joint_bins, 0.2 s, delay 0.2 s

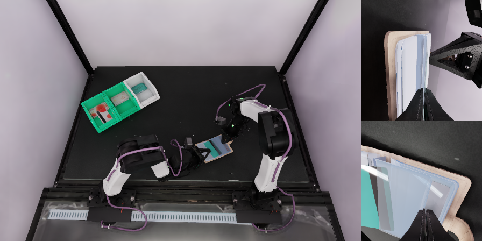R joints 12 109 67 -58 -22 -29, 269 -189 23, -24 32 -92, 57 -72 -40, 0. L joints -66 123 36 69 -11 -93, 212 -109 32, 55 -78 -30, 16 -25 95, 0. Camera -171 -12 956, 51 3 -86, 2 -100 -2

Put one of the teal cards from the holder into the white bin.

128 128 129 128 128 127 0 134 128 126 131 144 133 0
